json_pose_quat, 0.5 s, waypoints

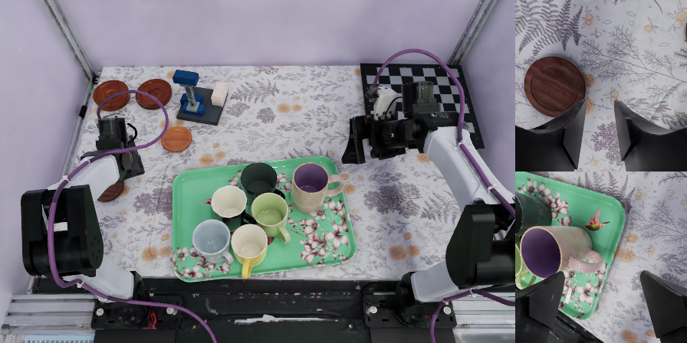R 329 -212 161, 43 51 -75, 40 -85 -35, 89. L 352 376 59, 55 28 -79, 36 -93 -7, 32. Camera -182 7 948, 51 2 -86, 0 -100 -3
{"right": {"position": [0.329, -0.212, 0.161], "rotation": [0.232, -0.922, -0.149, -0.271], "gripper": 0.089}, "left": {"position": [0.352, 0.376, 0.059], "rotation": [0.095, -0.931, -0.164, -0.312], "gripper": 0.032}}

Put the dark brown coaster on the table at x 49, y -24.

{"left": {"position": [0.330, 0.397, 0.066], "rotation": [0.119, -0.925, -0.163, -0.322]}}
